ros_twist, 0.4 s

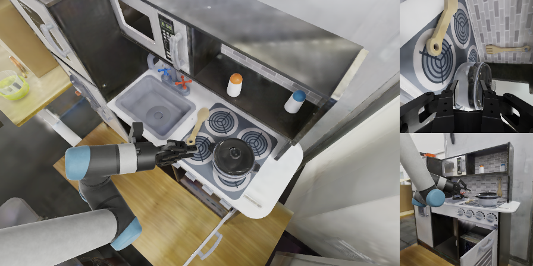R 682 -75 334, 77 -51 -38, 30 -25 92, 30. Camera 520 -252 914, 35 30 -89, 65 -76 0

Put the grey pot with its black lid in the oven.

twist: {linear: {x: 0.001, y: 0.001, z: -0.001}, angular: {x: -0.01, y: 0.00, z: 0.01}}
gripper: {position: 0.030}
